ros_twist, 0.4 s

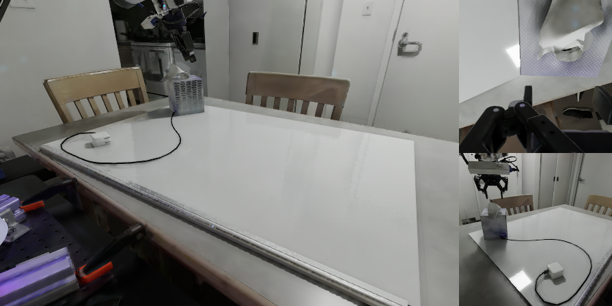R 755 293 200, 29 -16 -94, 45 89 -2, 66. Camera 35 -431 302, 72 54 -44, 60 -80 -1

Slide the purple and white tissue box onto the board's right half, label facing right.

twist: {linear: {x: 0.056, y: -0.033, z: -0.072}, angular: {x: 0.00, y: 0.00, z: -0.01}}
gripper: {position: 0.066}
